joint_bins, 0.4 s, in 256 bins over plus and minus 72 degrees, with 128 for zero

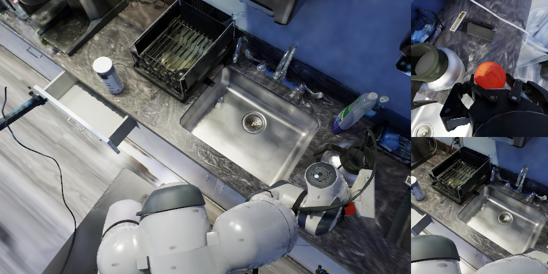R joints -58 18 11 -118 -55 160 -111, 466 -518 341, 17 -53 -83, -95 -32 1, 87. Camera 146 -168 1240, 30 19 -93, 52 -85 0

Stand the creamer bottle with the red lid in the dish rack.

127 128 129 128 127 128 129 254
